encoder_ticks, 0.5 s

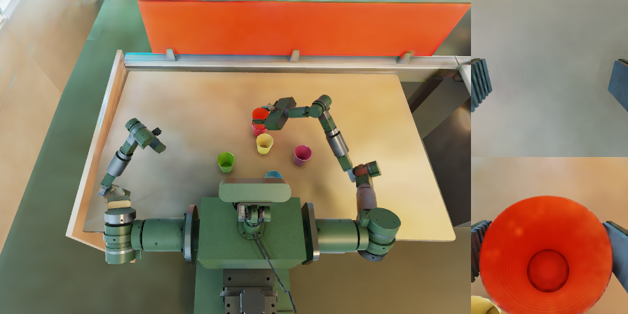R joints 152 -73 -124 -86 66 80 -15, 581 -73 148, 39 67 -63, 86 -51 0, 77. L joints -121 -64 117 -129 -37 123 -3, 471 399 89, 30 -2 -95, -66 -73 -19, 86. Camera -179 43 1197, 46 0 -89, 0 -100 1
3778,1217,639,1072,2795,2955,1876,77,674,1320,3381,576,1632,3448,2016,86

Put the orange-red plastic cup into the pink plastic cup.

3729,1205,659,1082,2767,2942,1834,65,674,1320,3381,576,1632,3448,2016,85
